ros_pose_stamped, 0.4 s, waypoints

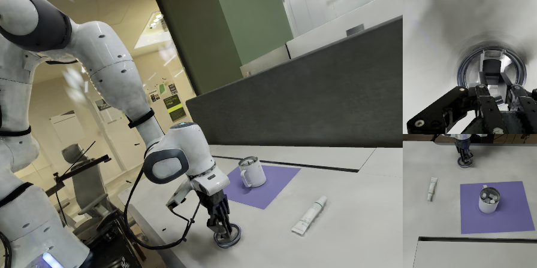R 401 -188 24, -1 2 -100, 82 57 0, 22. Camera 169 -671 429, 49 85 -19, 76 -53 -39
pose: {position: {x: 0.4006, y: -0.1877, z: 0.0237}, orientation: {x: -0.462, y: -0.887, z: -0.005, w: 0.008}}
gripper: {position: 0.0219}

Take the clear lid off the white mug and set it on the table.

pose: {position: {x: 0.4015, y: -0.1930, z: 0.0183}, orientation: {x: -0.460, y: -0.888, z: 0.001, w: -0.001}}
gripper: {position: 0.0002}
